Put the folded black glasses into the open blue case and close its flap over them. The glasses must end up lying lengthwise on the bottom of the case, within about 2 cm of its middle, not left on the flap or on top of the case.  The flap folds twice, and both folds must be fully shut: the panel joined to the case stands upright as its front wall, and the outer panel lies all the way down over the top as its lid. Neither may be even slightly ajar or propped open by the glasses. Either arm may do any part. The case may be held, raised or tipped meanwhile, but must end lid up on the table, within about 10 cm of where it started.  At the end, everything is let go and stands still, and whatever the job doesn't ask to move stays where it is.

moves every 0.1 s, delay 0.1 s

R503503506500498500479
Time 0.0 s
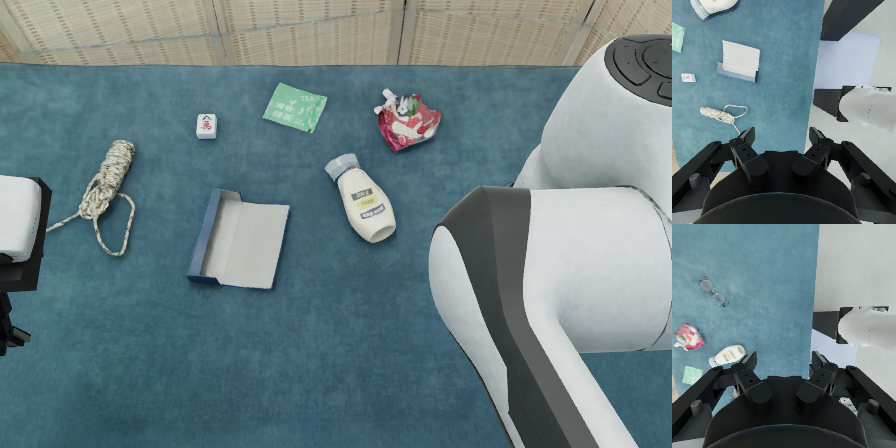C564 R542645303500600497501497400085e546559187 L415643300499600502507502400085e422561180

R506506512500497500479
R516516530500492500479
R525527546500488500493
R534537561498484500500
R539544569497483500500
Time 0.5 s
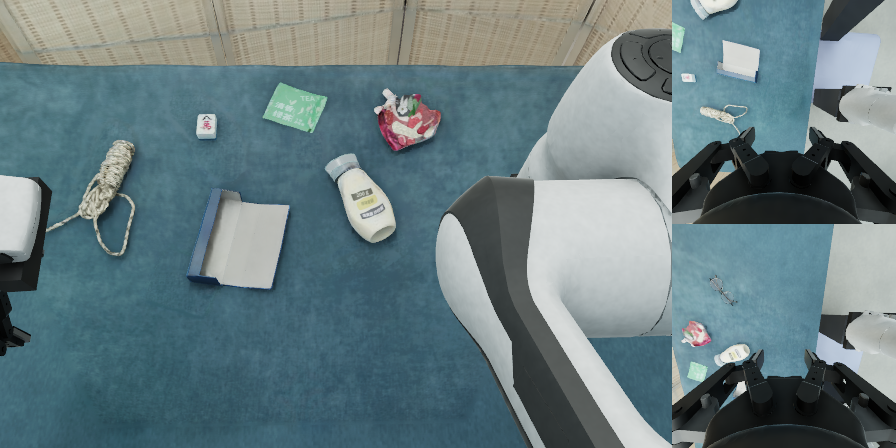C564 R545648312500600502510502400064e547557196 L415643300499600502507502400085e422561180

R541547573496482499500
R541549575496481498500
R540549575497481498500
R539548574497480498500
R537548573498481499500
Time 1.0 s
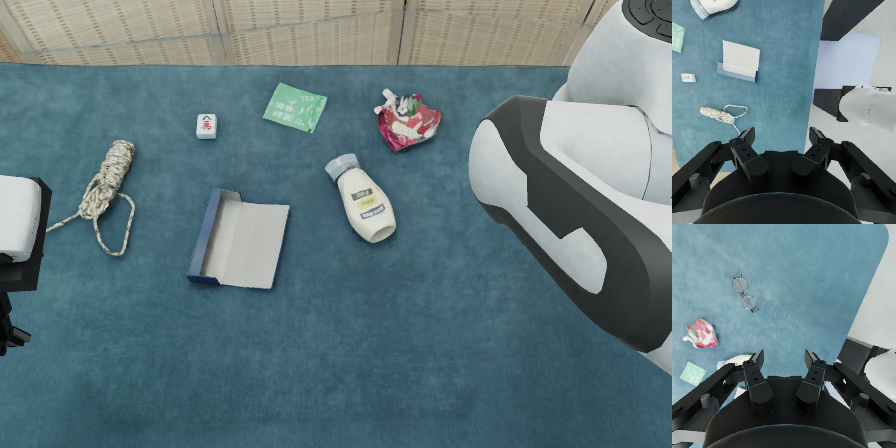C564 R559664337500600500532500405064e548553228 L415643300499600502507502400085e422561180

R536549572498481500500
R534551571499481501500
R534554569499481501500
R533557565499482501500
R531560562500483501500
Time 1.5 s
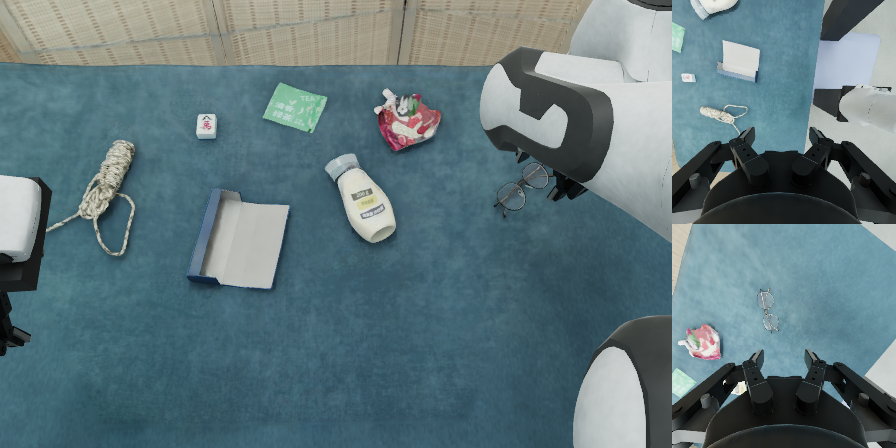C564 R571681360501600500553499415064e548562258 L415643300499600502507502400085e422561180

R524558552500485501500
R517555542500486502500
R509542528500490502500
R504530518500493502500
R501515511501495502500
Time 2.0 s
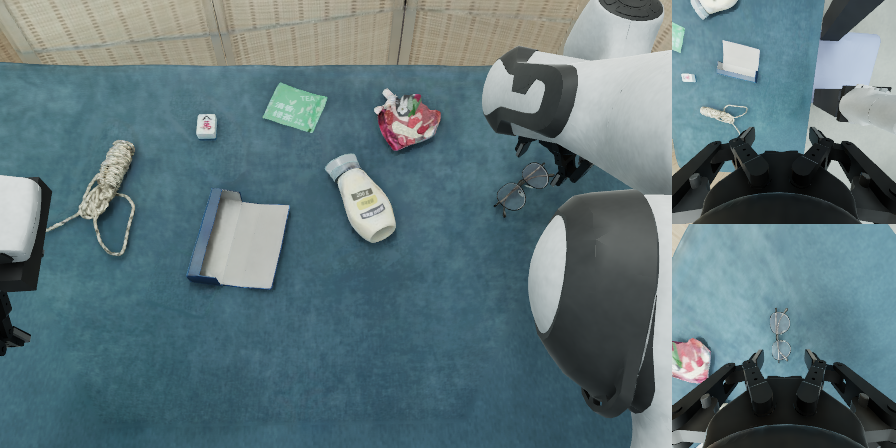C564 R578699373502600499565498424064e551573276 L415643300499600502507502400085e422561180

R499506507501497502500
R499502505501498502500
R499502504501498502500
R499502503501498503500
R499503502501498503500
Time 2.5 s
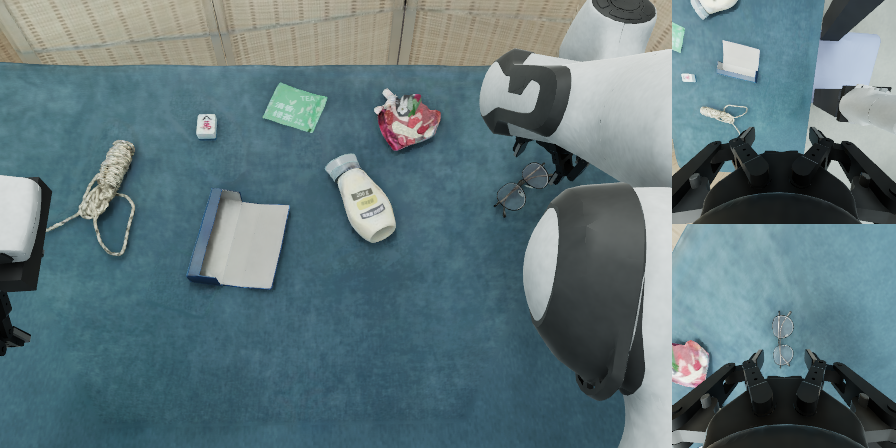C564 R578700375502600499566498425064e551575278 L415643300499600502507502400085e422561180

R500503502
R501503501
R500503502
R499502502
R499502502
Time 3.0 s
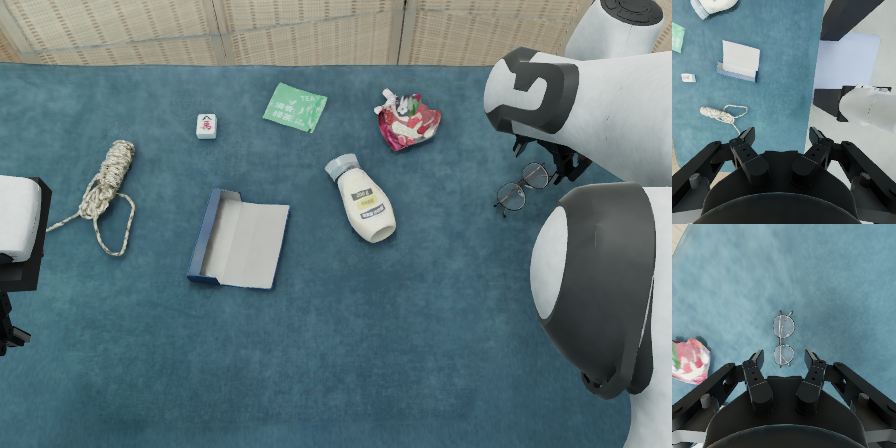C564 R578701375500600500567500426064e552576278 L415643300499600502507502400085e422561180

hold
hold
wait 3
R501505499
R502510500
R502523500
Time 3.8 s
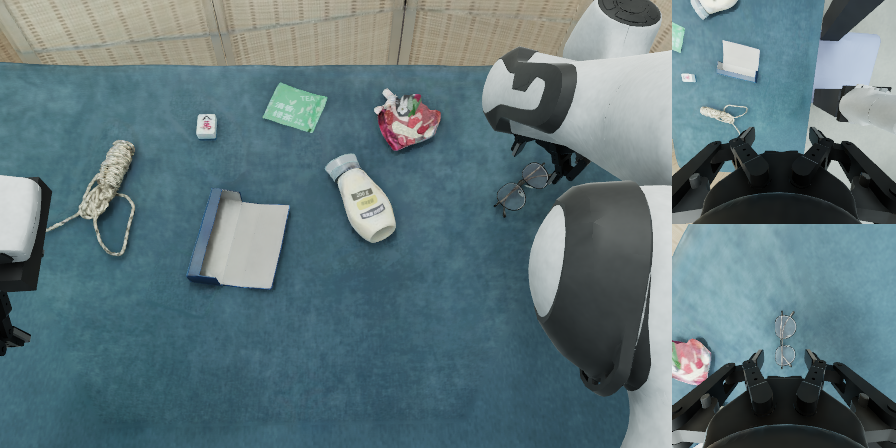C564 R577702375500600500567500426064e552577279 L415643300499600502507502400085e422561180

R503534501
R502540501
R501541501499499500500
R501531502
R500521503
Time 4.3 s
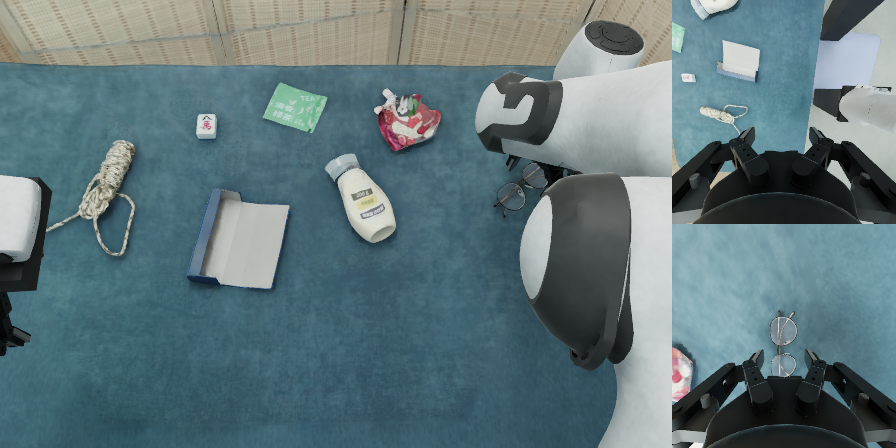C564 R578715375500600499567499426064e553582284 L415643300499600502507502400085e422561180

R500509503
R500501503
R499497502
R499496501
R499497500501500500460
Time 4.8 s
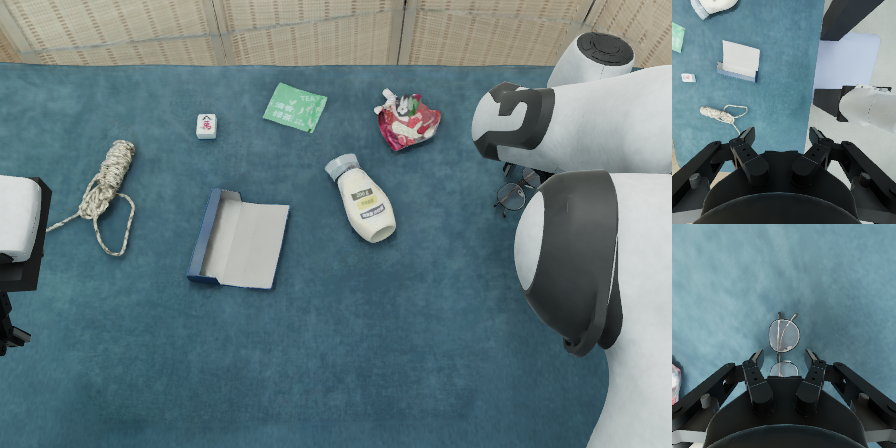C564 R578718376500600500568499426064e553585286 L415643300499600502507502400085e422561180

R499498499500500500460
R499498499500500500460
R499498499500500500460
R499498499500500500465
R499498498500500500476
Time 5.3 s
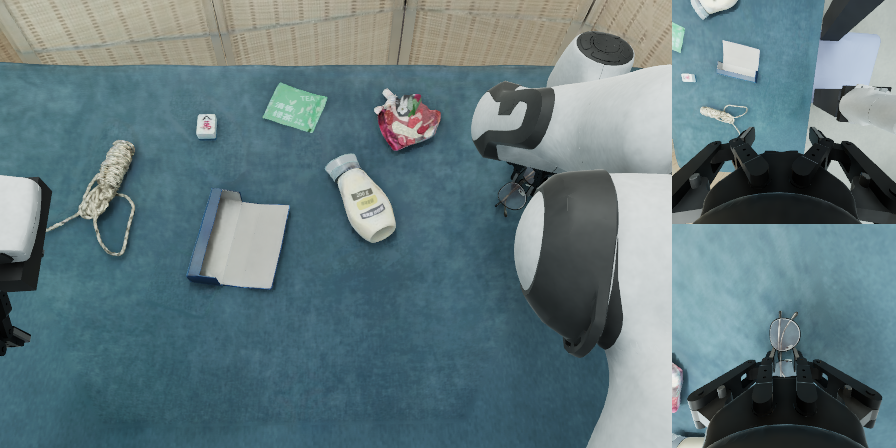C564 R578718376500600500568500426023e553585286 L415643300499600502507502400085e422561180

R500498498500500500477
R500498498500500500477
R500498498
R500498498
R499498498
R499499498
R499499498
R500500497
R500500497
R500500498
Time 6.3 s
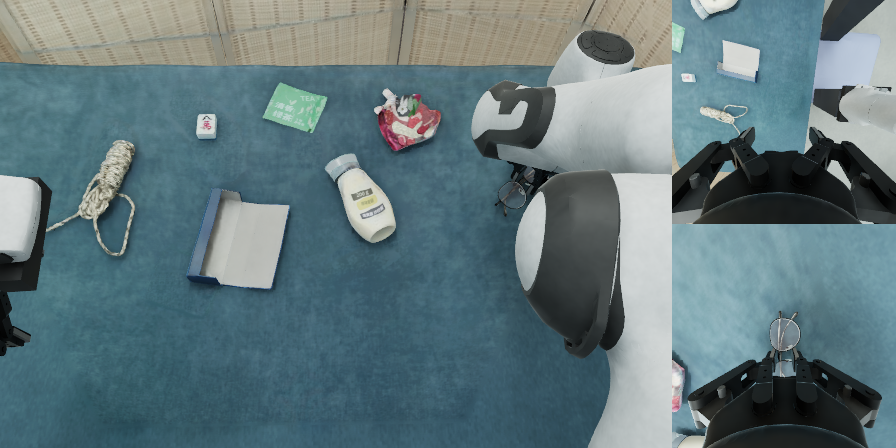C564 R578717376500600500568500426023e554585286 L415643300499600502507502400085e422561180

hold
hold
hold
hold
R499492500 L500503503500499499463
R498484499 L501506505501498498463
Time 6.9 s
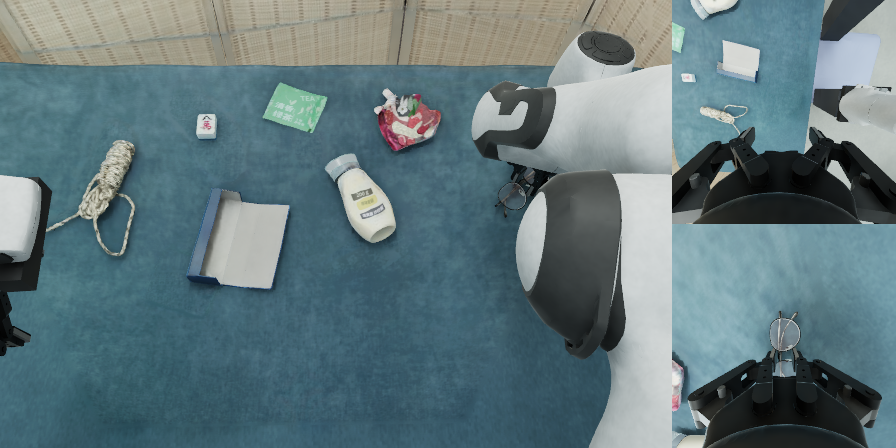C564 R578717376500600500568500426023e553583284 L415643300499600502507502400084e422560180

R482466496500499500490 L502514514502494494464
R466451492499498500490 L504523521503491491479
R443447486499493500490 L506533527503488488493
R426448481498490499490 L506540530503487486500
R415459477498488498490 L506543531503486486500
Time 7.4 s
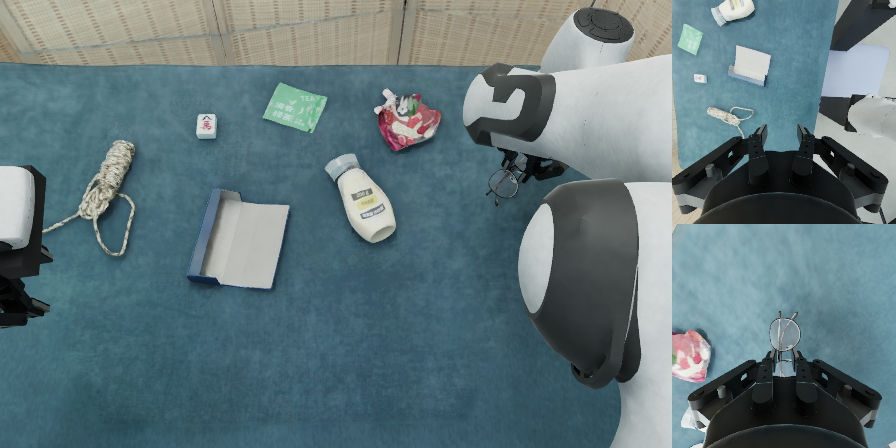C564 R565702375498600502573503431023e549576278 L416648307509599509516507402048e420559185

R412469474498488497490 L507543531502486486500
R413480474498488497490 L508543530502486486500
R416486475498488497490 L509542530503487486500
R418491477498488497490 L508542529503487486500
R419493479499488497490 L507543528504488486500
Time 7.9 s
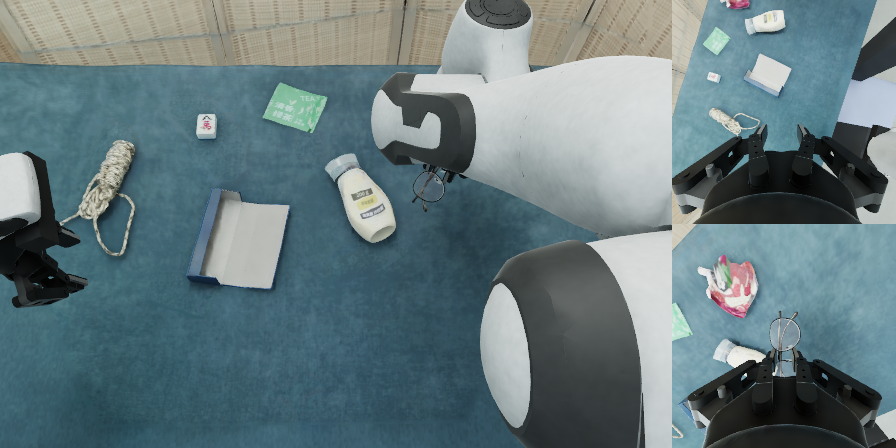C564 R530693366498600501585502447023e540567268 L418661318524595518535508407048e417554199

R418496481499488497490 L506543527504489486500
R418499482499488497490 L505544526504489487500
R417502483499488497490 L504546525504489488500
R418505484499488497490 L504547525503488489500
R418510486499488497490 L503547524503489489500
